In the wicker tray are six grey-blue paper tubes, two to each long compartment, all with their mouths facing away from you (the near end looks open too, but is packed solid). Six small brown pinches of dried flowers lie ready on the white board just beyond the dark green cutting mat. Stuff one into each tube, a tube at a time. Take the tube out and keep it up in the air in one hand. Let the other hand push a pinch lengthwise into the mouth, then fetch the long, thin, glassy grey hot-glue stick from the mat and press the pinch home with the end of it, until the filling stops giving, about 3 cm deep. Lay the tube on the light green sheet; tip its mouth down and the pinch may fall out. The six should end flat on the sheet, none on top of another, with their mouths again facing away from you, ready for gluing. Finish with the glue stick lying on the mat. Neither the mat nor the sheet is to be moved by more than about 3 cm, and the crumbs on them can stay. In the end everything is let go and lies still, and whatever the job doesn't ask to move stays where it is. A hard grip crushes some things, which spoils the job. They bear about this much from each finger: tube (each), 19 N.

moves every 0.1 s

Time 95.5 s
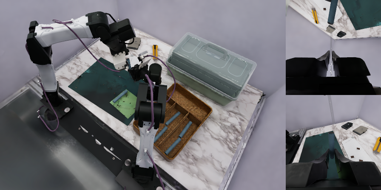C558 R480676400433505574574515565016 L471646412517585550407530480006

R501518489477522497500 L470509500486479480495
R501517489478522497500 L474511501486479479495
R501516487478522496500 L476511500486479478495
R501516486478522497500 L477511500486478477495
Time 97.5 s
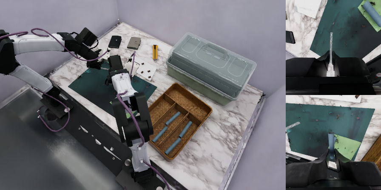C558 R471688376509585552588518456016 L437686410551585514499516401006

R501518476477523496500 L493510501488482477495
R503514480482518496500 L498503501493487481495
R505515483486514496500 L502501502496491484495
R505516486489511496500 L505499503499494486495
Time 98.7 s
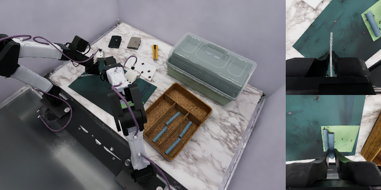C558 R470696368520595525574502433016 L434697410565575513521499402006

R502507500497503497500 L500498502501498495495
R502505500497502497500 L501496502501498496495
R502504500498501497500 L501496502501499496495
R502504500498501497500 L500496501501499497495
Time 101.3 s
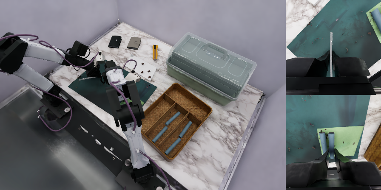C558 R470704368524595521572497431016 L434703410568572515523499403006

R498504503 L499505499
R498504503 L498505499
R498504502 L498505499
R499504500 L498505498
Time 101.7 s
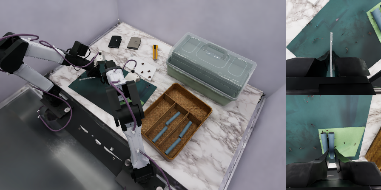C558 R470704369524594523572498431016 L434704410568572515523499403006

R499503499 L499503499
R500502498 L499502500
R500502497
R500502497
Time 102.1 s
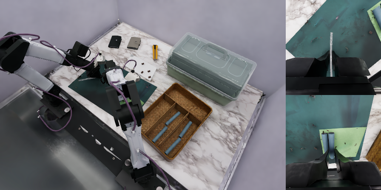C558 R470704369524594523572499431016 L434705410567573514523498403006

R500502497
R501502497
R501502497
R500502497
R500501498
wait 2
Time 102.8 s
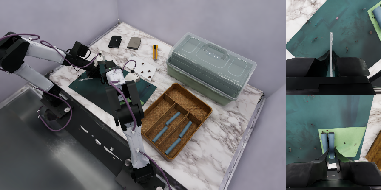C558 R470705369524594523572499431016 L434705410567573514523498403006

R500492499499500500514 L500492500501500500521
R500483499 L500484500500500500521
R501466498 L504468503500496500519
R501449501501501501491 L509453508501492500500
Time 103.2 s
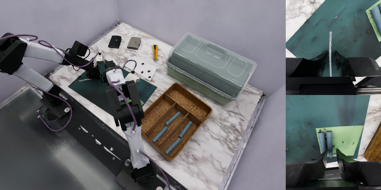C558 R470703367525595520572495431028 L434702410567573514524497403026

R508439501503501501490 L522456512502489499500
R516435497504502502493 L530470510501488500500
R524434492504502502500 L533488504498488502500
R534444489504502502500 L534498505497487503500
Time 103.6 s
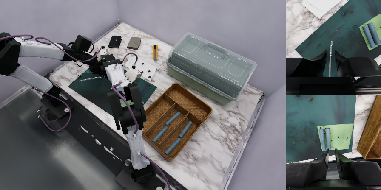C558 R473691366525595520571496430020 L442694411566573519530498405026

R542455488504502502500 L538496511500487501500
R546466484504501502500 L542492515503487499500
R534478484 L533489515504489498500
R533485485502498502500 L534488515504489497500
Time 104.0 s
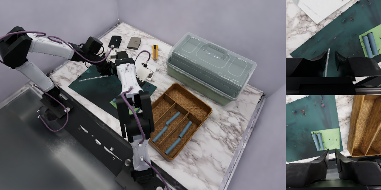C558 R486684362526595520568497426020 L451697411562576522537497407026

R533488488503497502500 L536488514504489497500
R540491485503497503500 L543489513504489497500
R533487491504498502500 L536489511504491497500
R532485494506498502500 L536489512504490496500
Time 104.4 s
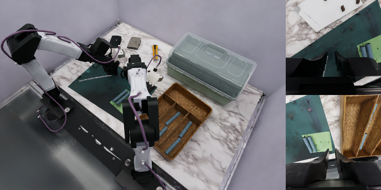C558 R497684356525595517567496425020 L460697413560576526542498409026

R532486494507497502500 L536489512504489497500
R537490489506497502500 L543490512504489497500
R533489492506498502500 L537489510504491497500
R533487494507497502500 L535490510504491496500
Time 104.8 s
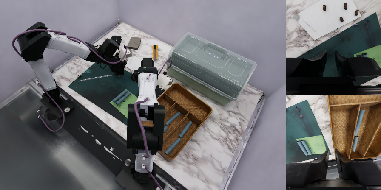C558 R507685351524595517565497424020 L469698414558576529547498412026

R533488494506496502500 L535490510504490497500
R538490490506496502500 L543490510504490497500
R532489494506497501500 L537490508503492497500
R532489493506497500500 L535490507503491497500
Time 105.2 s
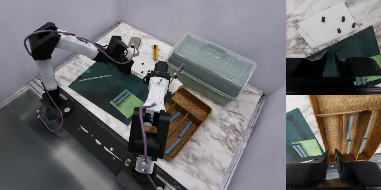C558 R518685347523596517564498423020 L479699416558575533551499414026

R532489493507496500500 L532492507502490498500
R537491491507496501500 L536494507502490499500
R534490492506497500500 L531494504502491499500
R528492495507496500500 L526494503502492500500
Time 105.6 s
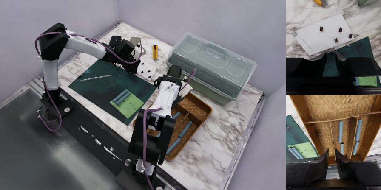C558 R528686342522596517563499423020 L488699417557574537556498417026

R520494497507495500500 L520494503502492500500
R518495496507496500500 L521493504502492500500
R518494497506497499500 L519493503503493500500
R516492500507497499500 L516494502502494500500
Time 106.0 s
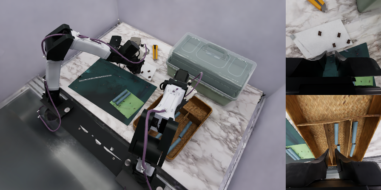C558 R532688339521596518564500423020 L493700418555574539559498420026

R513491502507497498500 L514494502502495500500
R512491502507497499500 L512493502502495500500
R512491501507498499500 L512492502503495500500
R512491501507498499500 L513492501503495500500
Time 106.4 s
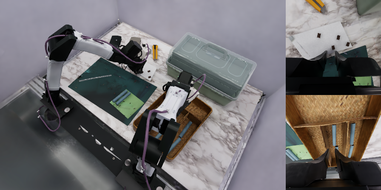C558 R535689338520596518565501424020 L495700418554574540561499421026

R512491501507498498500 L513492500503496500500
R509490503506497498500 L511492500502496499500
R507489505507497498500 L508492500502496499500
R506488506507498498500 L506492501502496499500
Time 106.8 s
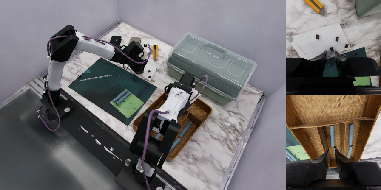C558 R536689337520596518565501424020 L497700418553574541562498422026

R505488506507498498500 L506491501503497500500
R505488505506498498500 L506492501503497500500
R505488505506498498500 L506492501503497500500
R504489505505499499500 L505492500503498499500
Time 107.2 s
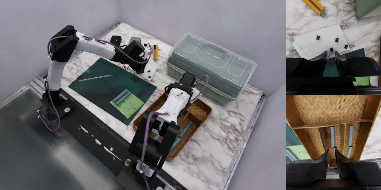C558 R537688338521595521566502425020 L498699418553574542563500422026

R503492504504499499500 L503495500
R502497503
R501499503
R501499502
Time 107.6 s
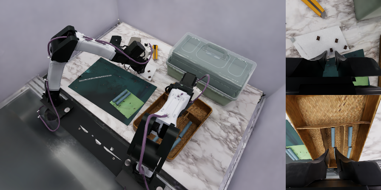C558 R537686338521595524566504425020 L498699418552573544564501423026

hold
hold
R500514499499500499506 L500504500499499500500
R500528497498500498506 L500508500499498500500
R499535495497500498505 L500510500
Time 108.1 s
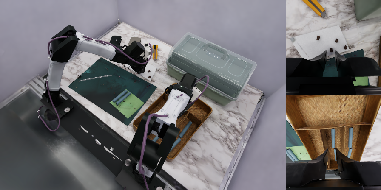C558 R537689338522594525566504425025 L498699418552573544565500424026

R498539495497500499500 L499512500500497500500
R501535498 L500511500
R503532500 L500510500
R502528499 L500510499500498499500
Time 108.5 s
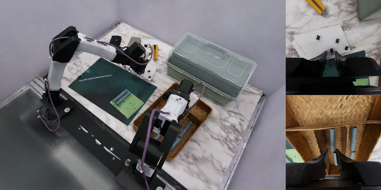C558 R537697337522594524566504425026 L498701419551573545566500425026

R501524499 L500510498
R501522499 L499511497
R500520497497500499500 L498511497
R500520497496500500500 L497511497
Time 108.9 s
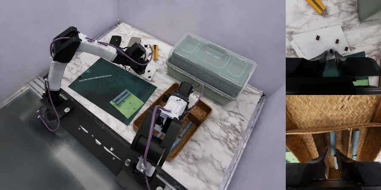C558 R537701338522594526566505425026 L499701419551573546567500426026

R500519497496500500500 L496512497
R501520498496500500500 L495513497
R500518497496500500500 L494514497
R499515496496500500500 L493514496
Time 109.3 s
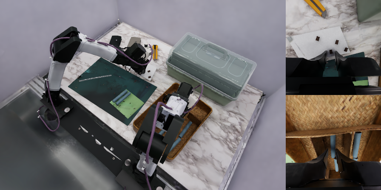C558 R538703339523594526566505425026 L499701419551572546567499426026

R498513494496500500500 L493514496
R498512494496500500500 L493514496
R497512493495500500500 L494514496
R497512493495500500500 L494512497
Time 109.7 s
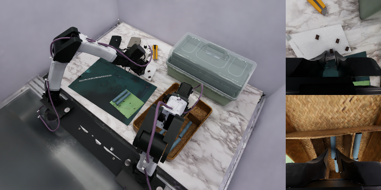C558 R538704340523594526566504425026 L498704418551573546567500426026

R498511493495500500500 L497507498
R499507494497500500500
R500502498
hold
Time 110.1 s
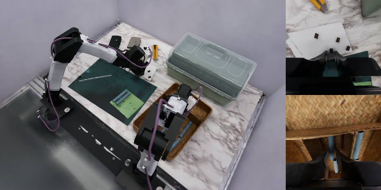C558 R538707338522595522566502425026 L497705418550573546567500426026

hold
hold
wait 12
R500499501500500500494 L500499500500499500494
R500499501500500500494 L500499500500499500494
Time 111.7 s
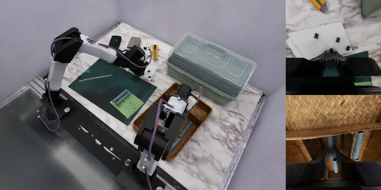C558 R538707337522595522566502425023 L497705418550573546567500426023

R500499501500500500488 L500499500500499500488
R500499501500500500489 L500499500500500500489
R500499500500500500490 L500499500500500500490
R501499500500500500491 L500500500500500500493
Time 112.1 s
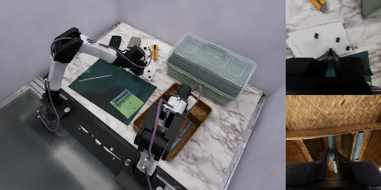C558 R538707338522595522566502425017 L497705418550573546568500426008

R501499500500500500494 L500499500500500500494
R501499500500500500494 L500499500500500500495
R500499500500500500504
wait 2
R500491500 L500492500500500500504
R501484500 L500484500
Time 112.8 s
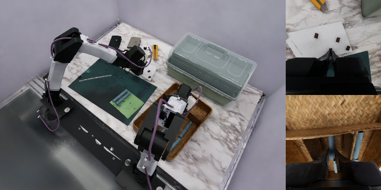C558 R538706337522595522566502425017 L497705418550573546568500426005

R501467500 L500475500503505505500
R501452501 L500466500507511510500
R500443500503498499500 L501458501510517513500
R498443497504496500500 L501452503512521514500
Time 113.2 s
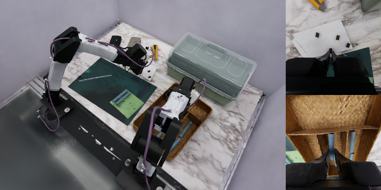C558 R539693340524594526567503426017 L496701417546577544561509422005

R495451493507491502500 L496452504513523515500
R494457495511486503500 L491454504514523516500
R492464501514482503500 L486457504514524517500
R491467508517480503500 L484459503514524517500
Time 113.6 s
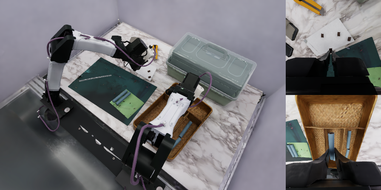C558 R539680339522590538575509434017 L493693418542580543542525413005

R487473519518478503500 L483459504513524517500
R484477527520478503500 L482458505514524516500
R483481537522478502500 L482457505514524516500
R482483545524478502500 L481457505514525516500
